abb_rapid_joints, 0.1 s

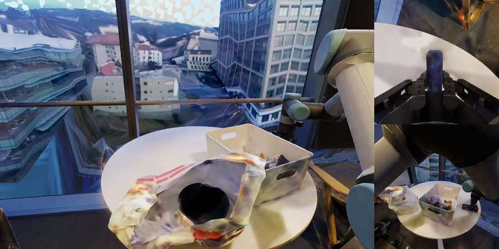R joints -220 -36 75 -129 -90 45, 656 -385 49, -1 0 -100, -100 -8 1, 27. Camera 59 521 543, 82 -44 -36, -47 -89 2
MoveAbsJ [-220.5,-35.8,74.7,-128.6,-90.2,44.8], vmax, fine, tool0;
g_MoveTo 26.9;

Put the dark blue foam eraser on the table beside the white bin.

MoveAbsJ [-220.5,-35.6,74.7,-128.8,-90.2,44.8], vmax, fine, tool0;
g_MoveTo 0.3;
